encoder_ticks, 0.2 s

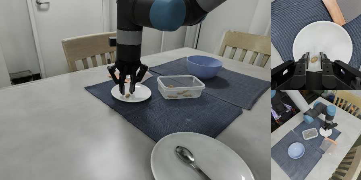R joints -178 -51 91 -130 -90 24, 662 157 34, 0 1 -100, -37 -93 -1, 24. Camera 240 514 319, 65 -61 -46, -66 -75 5
21,1467,3085,569,1027,2316,24

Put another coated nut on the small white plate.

6,1449,3097,574,1027,2341,30
